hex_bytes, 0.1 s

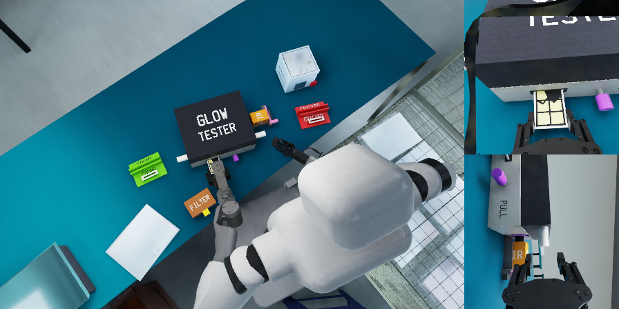R 177 1150 378, -84 3 54, -1 -100 4, 41. L -55 1224 287, -25 60 76, 95 0 31, 49. Camera 1263, 1 96 27, 100 -1 0

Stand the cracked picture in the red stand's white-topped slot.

8008008008008008006A37EC7FB7EA80080080072E
